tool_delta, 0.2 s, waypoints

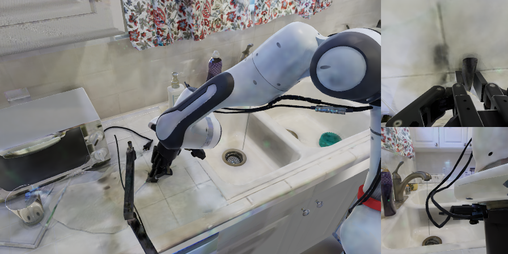R -123 738 618, -42 89 -15, 34 0 -94, 20. Camera 957, 0 64 77, 100 0 0

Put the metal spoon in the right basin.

R499501494500500500480
